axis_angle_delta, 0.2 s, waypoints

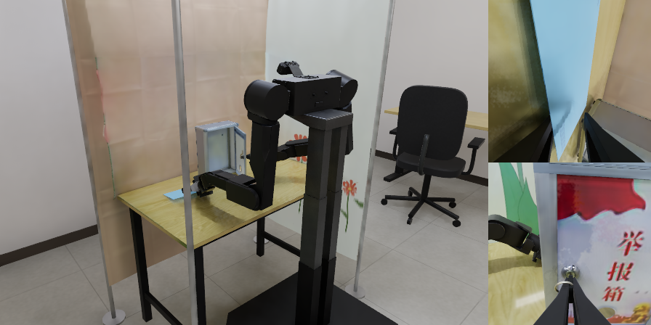R 508 -60 149, 40 92 -1, 92 -40 2, 4. L 585 194 22, 81 -19 -55, 56 -3 83, 31. Base. Camera -774 1047 737, 72 -60 -34, -64 -77 0

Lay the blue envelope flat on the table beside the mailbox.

right position: 0.0 0.0 0.0; rotation: 0.28 -0.08 0.96 0.1; gripper: 0.0
left position: -1.9 0.4 0.1; rotation: 0.23 0.97 -0.06 2.6; gripper: 3.2
